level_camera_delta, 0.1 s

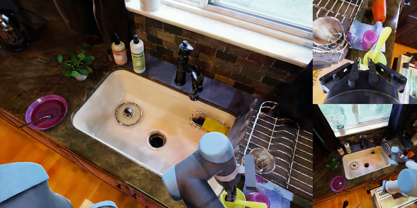R 249 724 127, 39 90 -17, -22 -9 -97, 24. Camera 805, -1 84 54, 100 1 0

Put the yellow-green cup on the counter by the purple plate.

R501504500500500500501
